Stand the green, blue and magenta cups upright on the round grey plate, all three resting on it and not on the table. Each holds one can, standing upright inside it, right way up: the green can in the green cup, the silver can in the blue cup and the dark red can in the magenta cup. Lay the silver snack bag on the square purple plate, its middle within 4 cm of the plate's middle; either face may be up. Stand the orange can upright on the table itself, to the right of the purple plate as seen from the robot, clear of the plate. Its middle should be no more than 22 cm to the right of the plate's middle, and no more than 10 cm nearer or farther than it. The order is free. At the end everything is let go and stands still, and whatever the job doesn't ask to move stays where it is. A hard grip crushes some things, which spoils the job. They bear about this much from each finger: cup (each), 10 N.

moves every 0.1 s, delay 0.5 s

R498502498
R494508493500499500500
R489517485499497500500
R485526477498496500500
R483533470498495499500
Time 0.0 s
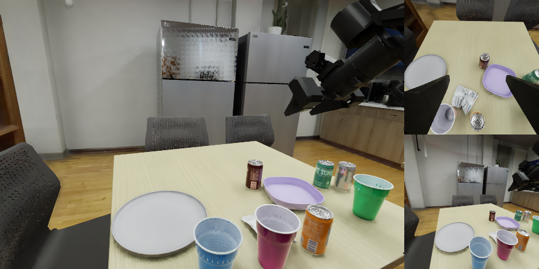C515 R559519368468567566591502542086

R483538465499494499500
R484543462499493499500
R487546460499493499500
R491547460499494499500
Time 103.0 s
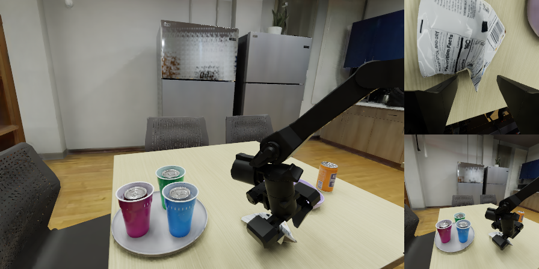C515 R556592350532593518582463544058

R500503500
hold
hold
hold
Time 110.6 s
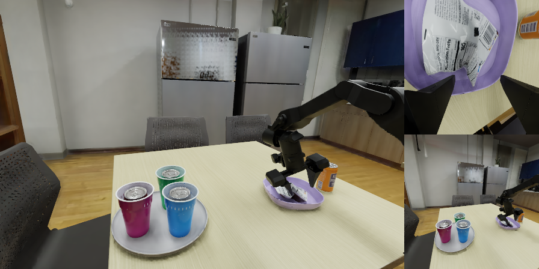C515 R584583392537593504592462508087

R500475499
R500492499
hold
hold
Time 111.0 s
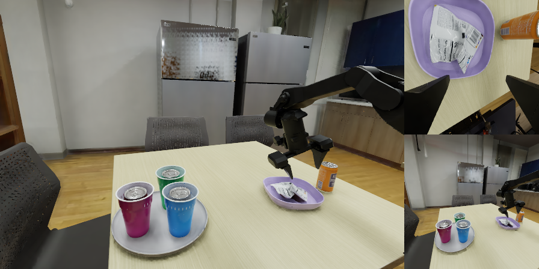C515 R584566393537593504592462509086

hold
hold
hold
hold
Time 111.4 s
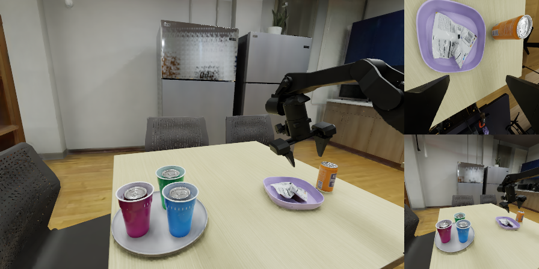C515 R584560392537593504592462509086

hold
hold
hold
hold
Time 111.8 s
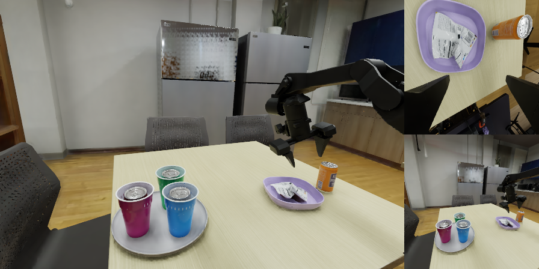C515 R584560392537593504592462509086

hold
hold
hold
hold
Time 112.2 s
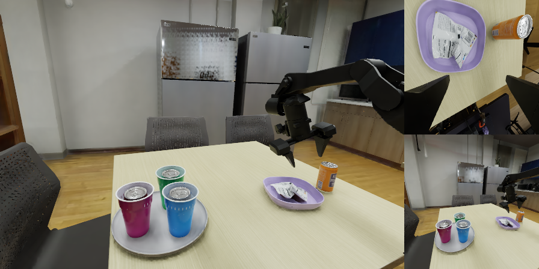C515 R584560392537593504592462509086

done
